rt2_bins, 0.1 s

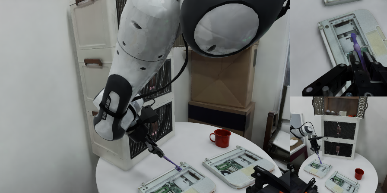R 526 137 167, -23 -56 -80, -94 35 2, 13. Camera 18 501 580, 82 -50 -26, -53 -84 -6

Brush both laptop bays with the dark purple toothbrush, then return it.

0 128 128 124 128 128 128 254
